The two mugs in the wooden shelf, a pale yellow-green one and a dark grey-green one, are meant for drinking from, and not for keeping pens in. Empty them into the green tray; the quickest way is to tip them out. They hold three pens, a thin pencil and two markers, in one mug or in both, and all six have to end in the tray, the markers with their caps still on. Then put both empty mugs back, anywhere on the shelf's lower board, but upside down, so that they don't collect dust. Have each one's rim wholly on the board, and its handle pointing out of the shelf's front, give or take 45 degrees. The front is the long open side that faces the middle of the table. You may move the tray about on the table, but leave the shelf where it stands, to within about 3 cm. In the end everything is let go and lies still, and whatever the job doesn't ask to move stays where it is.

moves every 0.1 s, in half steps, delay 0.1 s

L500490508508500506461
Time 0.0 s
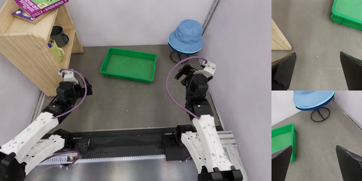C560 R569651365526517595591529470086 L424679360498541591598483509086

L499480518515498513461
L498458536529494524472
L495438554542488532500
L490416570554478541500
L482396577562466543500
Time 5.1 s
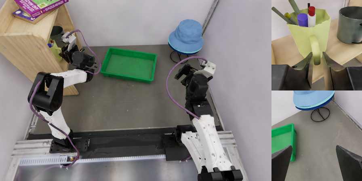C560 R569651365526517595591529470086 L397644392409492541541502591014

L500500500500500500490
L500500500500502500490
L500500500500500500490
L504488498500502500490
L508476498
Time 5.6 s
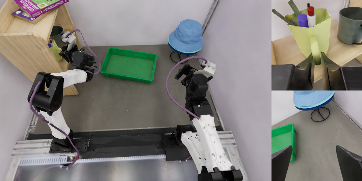C560 R569651365526517595591529470086 L397644392409492541541502591011

L516466495500506500490
L522456493502508500490
L517458491504506500490
L516462493506506498490
L514472497504506500490
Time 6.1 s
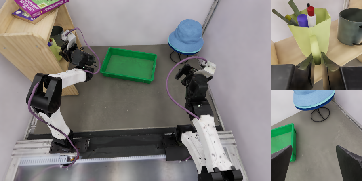C560 R569651365526517595591529470086 L398642392409492541541503591011

L512476497
L512476497504504500490
L512476497504504500490
L510476497504504500490
L506480496
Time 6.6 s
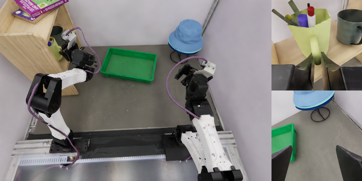C560 R569651365526517595591529470086 L399641392410492542542503591011

L500488498
L500496500
L500502504
L500504504
L500504504
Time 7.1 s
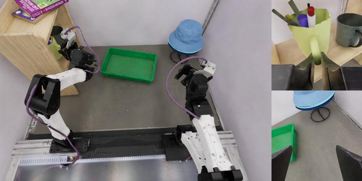C560 R569651365526517595591529470086 L399638391410492543543501590011

L502504504
L500504504
L500504504
L500504504
L502504504
L502504504
L500504504
L500504504
L502504504
L502504504
L500504502
L500504502
L522504503500506500490
L544502506500512500490
L586500511500522500490
L619496513500530500490
L647504520496540506490
L659514525489546511490
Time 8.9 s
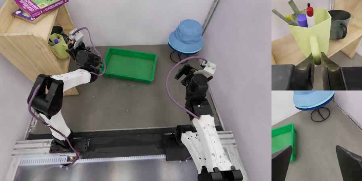C560 R569651365526517595591529470086 L412638393416491553553501585011

L648542534479550527490
L638566546472552541490
L617588552465552550490
L603602554461552554490
L589608549455552556490
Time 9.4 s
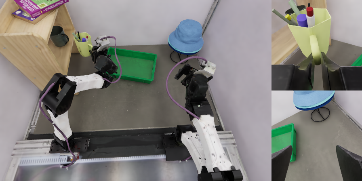C560 R569651365526517595591529470086 L439647400440487579575522562011

L580612544451552555490
L574614538447550555490
L570616534443548555490
L561610527443544559490
L553598525443540561490
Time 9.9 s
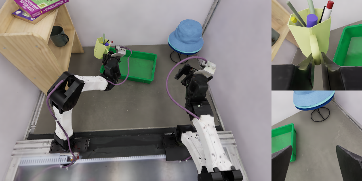C560 R569651365526517595591529470086 L455666410473499596576561522011

L539570518450532563490
L525544515458526566490
L508520506466520572490
L496506500474518579490
L488496497477516585490
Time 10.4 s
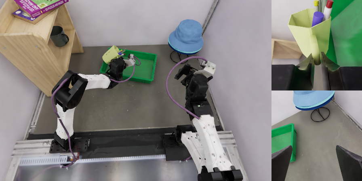C560 R569651365526517595591529470086 L464681413495526596548586480011

L486490497481516587490
L490482501483518587490
L494476504485520587490
L498470506487522587490
L500466508487522587490
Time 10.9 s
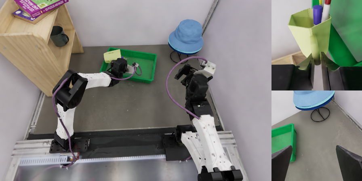C560 R569651365526517595591529470086 L465684413497540592498592460011

L501456510487524587490
L503448510489524590490
L503442510492522582490
L504440508492520576490
L500448506495514562490
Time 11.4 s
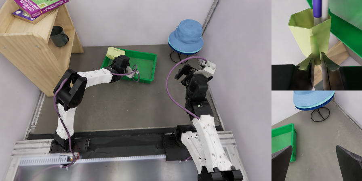C560 R569651365526517595591529470086 L468680415496548588454577456011

L496456504497508550490
L490470499502502536490
L486480497505496526490
L484482497505494518490
L484482497507490512490
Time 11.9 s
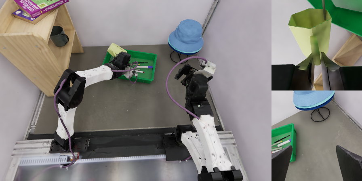C560 R569651365526517595591529470086 L470676417495552586432561459011

L484480497507490510490
L484480499510490509490
L484480499510488509490
L484480499510488507490
L484482501508490504490
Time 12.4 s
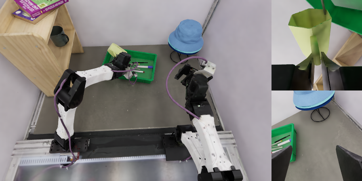C560 R569651365526517595591529470086 L470676416493551585429558460011

L488484501508492502490
L492488504506494500490
L494490502
L498496502
hold
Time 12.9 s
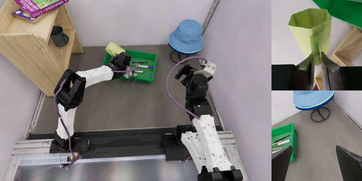C560 R569651365526517595591529470086 L468674416489548587430558459011

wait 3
L490482499
L478462501500498498490
L458430496500494500490
L440398493500490500490
L428374466497484514490
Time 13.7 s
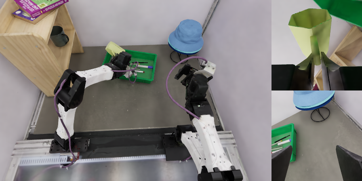C560 R569651365526517595591529470086 L468672416488549587430557458011

L415362443497478526490
L411376405491472548490
L409400377486468567490
L412422359483468585490
L416432353483470595490
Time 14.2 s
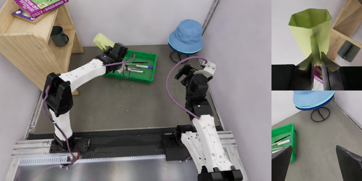C560 R569651365526517595591529470086 L457651408472545585429549450011

L391440370487466597490
L364448384488460602490
L340466425489452588490
L332476457490448574490
L339484481493450554490
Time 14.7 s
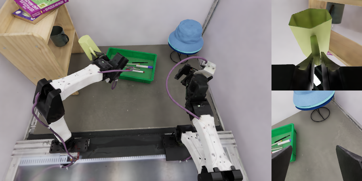C560 R569651365526517595591529470086 L444642388441529576424511436011

L355492486492454542490
L383496486492464534490
L395496486493468526490
L398504488491468524490
L394502490491466520490
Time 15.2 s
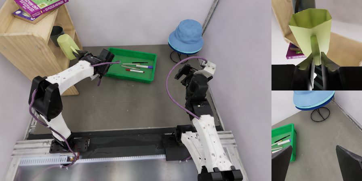C560 R569651365526517595591529470086 L418641389419517556443499418011

L394504490491466520490
L400508493491466518490
L418518496491472518490
L436526497489476515490
L460534494489484513490
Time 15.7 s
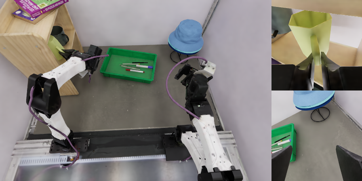C560 R569651365526517595591529470086 L400642390409515540460498408011

L476544491489490513490
L485546489489494513490
L487546485489494513490
L487534485489494513490
L487524487487494509490
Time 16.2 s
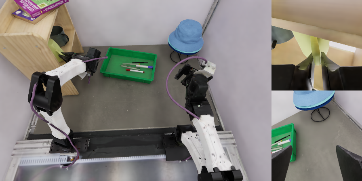C560 R569651365526517595591529470086 L397648391408513537463498407011

L487524485485494511490
L487524485483494511490
L487524487483496511490
L487522487481496509490
L487522487483496509490
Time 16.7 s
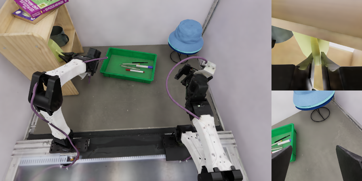C560 R569651365526517595591529470086 L397648390408512536463500407011

L488518491486498505490
L492516496488498501490
L496514498492500500490
L500512502494502498490
L500510504498502494490
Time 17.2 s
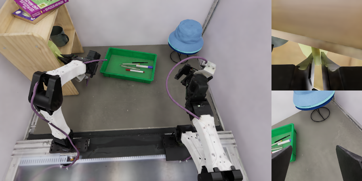C560 R569651365526517595591529470086 L396650388406508533466493406011

L500510504498502494490
L500510504496502494490
L500510506498502494490
L500510504498502494490
L500508504
L500508504
L500508504
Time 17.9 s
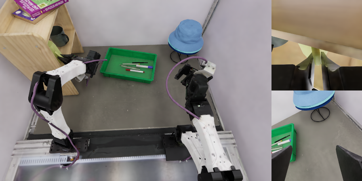C560 R569651365526517595591529470086 L396649388406508533466493406011

L500508504
L502508504
L502508504498502498523
L500508504498502498523
L500506504498500498521
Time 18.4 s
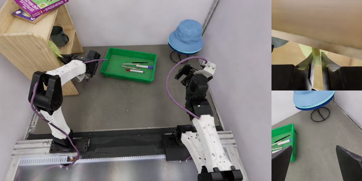C560 R569651365526517595591529470086 L395651389407512534465492407021

L502486496504498506500
L502478494506498508500
L502478494508498508500
L502478494508498508500
L502478494506498508500
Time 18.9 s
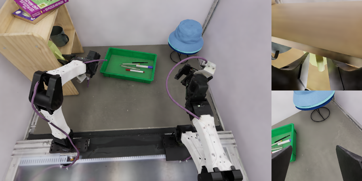C560 R569651365526517595591529470086 L395654390407515535464490407033

L502480492506498506500
L502480492504498506500
L500484494
L498486494
L498490496
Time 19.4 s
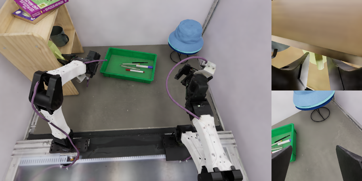C560 R569651365526517595591529470086 L395652389407511534465491407033

L500492496
L500494498
L500496498
hold
hold
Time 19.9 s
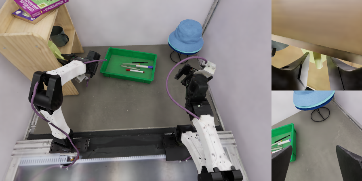C560 R569651365526517595591529470086 L395651389406510533466490407033

hold
hold
L518496495502506498500
L537492490502512498500
L567488482508522494500
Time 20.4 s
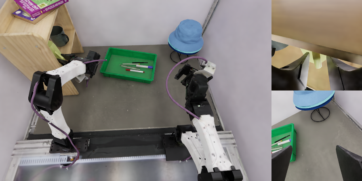C560 R569651365526517595591529470086 L395651389406510533466491407033

L593490477514530493500
L583496492535524480500
L561500511558514469500
L532504530576502456500
L524504543589498447500
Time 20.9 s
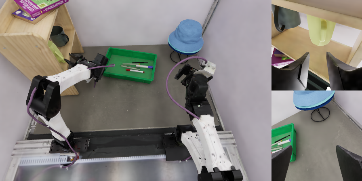C560 R569651365526517595591529470086 L409647385413510548453510412033

L521508553597498441500
L521514557599498439500
L517518557599498439500
L519516561602500437500
L517518563604500436500
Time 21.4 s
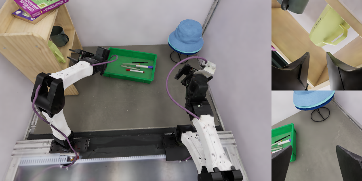C560 R569651365526517595591529470086 L411644391414508550467566433033

L512520565604500436500
L508520567604502436515
L506522566606502436515
L506522566606504438511
L506520570608504438500
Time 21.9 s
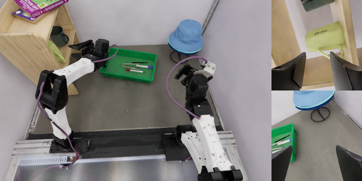C560 R569651365526517595591529470086 L412643397414506551496598482047

L506520572610504438500
L504518574609506440500
L502516574611506440500
L500516574613508442500
L500514574613508442500
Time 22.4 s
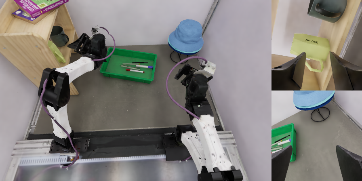C560 R569651365526517595591529470086 L410645404414502551526588540047

L500514576615508444500
L500512572611510450500
L500510572607510454500
L502508566594512461500
L503504560584514467500
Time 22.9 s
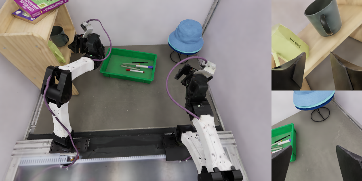C560 R569651365526517595591529470086 L408647410412498547542540581047

L505502554567514476500
L505500548553514483500
L508504542536514492500
L508504540522514497500
L508504536514514501500
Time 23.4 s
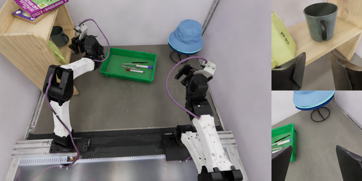C560 R569651365526517595591529470086 L407647413411495545545506589047

L508504536510514505500
L508506534508514504500
L508506530506514506500
L507504522502510506500
L505496514502508504500
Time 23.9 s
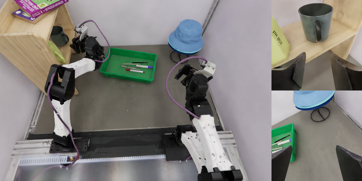C560 R569651365526517595591529470086 L408648417412493548548501588047

L504494506
L500496502
L498498498
L498498496
L498498496
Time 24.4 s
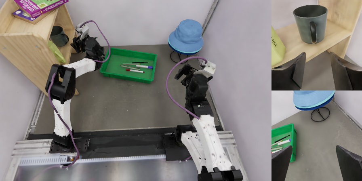C560 R569651365526517595591529470086 L408648418414491551551501586047

L498498496
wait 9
L486500503500496500500
L473498509500494500500
L457498516500490500500
L449500521498488500500
L449510525498488500500
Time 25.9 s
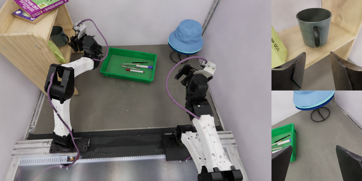C560 R569651365526517595591529470086 L404645419412491547548500588047

L452524529494490502500
L464534528494492502500
L475534527494494502500
L489528521
L495522518
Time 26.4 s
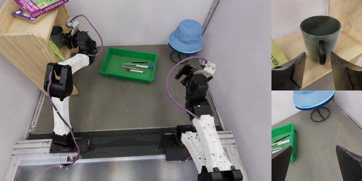C560 R569651365526517595591529470086 L395645422409491541541500591047

L499520514496500500478
L501522512496502500478
L501522512498502500484
L501522512
L501520510
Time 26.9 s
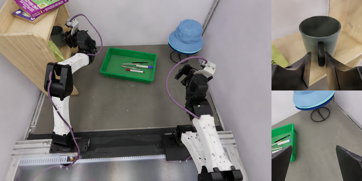C560 R569651365526517595591529470086 L394645422409491540540501591026

L501520510
L501516510
L502510506498502500474
L502502504500502500474
L502496502500502500484
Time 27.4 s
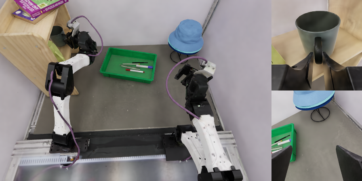C560 R569651365526517595591529470086 L394648423409492541541502591014

L502494500500500502490
L502494500500500502490
L502494500500500502490
L502484500
L500472500
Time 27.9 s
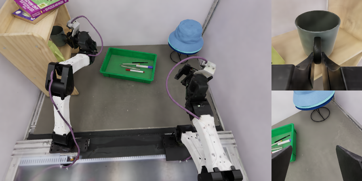C560 R569651365526517595591529470086 L394648423409492541541502591011

L502462500
L502456500
L500464498
L500474496
L500480494
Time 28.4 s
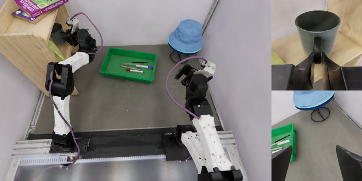C560 R569651365526517595591529470086 L394645424409492541541502591011

L500480494
L500480494
L500478494
L500480494
L500480494
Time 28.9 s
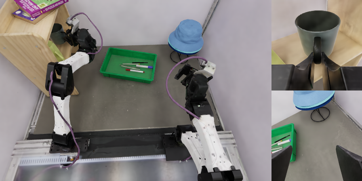C560 R569651365526517595591529470086 L394645424409492541540504591011

L500480494
L500480494
L500480496
L500482496
L500486496
